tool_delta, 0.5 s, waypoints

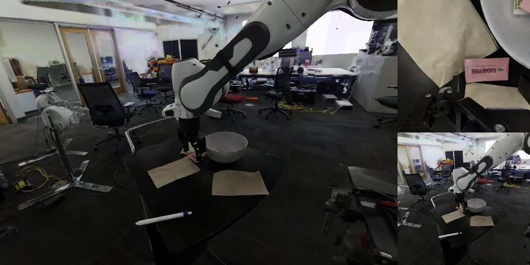R -43 380 617, 1 100 5, 60 3 -80, 80. Camera 401, -2 42 91, 100 5 0

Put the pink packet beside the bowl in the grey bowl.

R501502518500500501499
